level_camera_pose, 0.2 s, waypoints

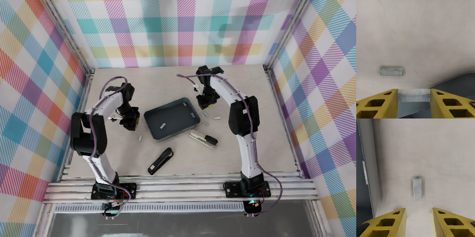R 140 879 580, 0 100 -1, 87 0 50, 23. L -229 881 470, 15 98 -9, 18 6 98, 30. Camera 951, -1 87 50, 100 1 0
R535720395500600499587500550023 L443720367515598491518506598030

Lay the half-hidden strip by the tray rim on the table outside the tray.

L439727368517598497508502600023
